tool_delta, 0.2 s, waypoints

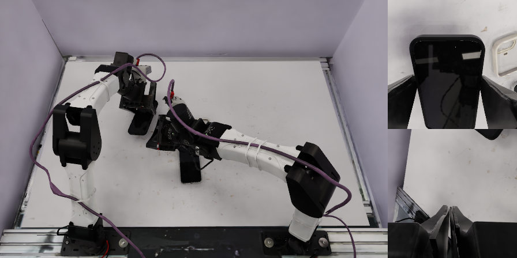R -134 774 411, -73 56 40, 68 67 29, 0. L -186 880 606, 33 90 27, 93 -27 -25, 75. Camera 944, -1 86 51, 100 1 0

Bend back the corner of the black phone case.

R510505518500500500500 L497525468475512484460
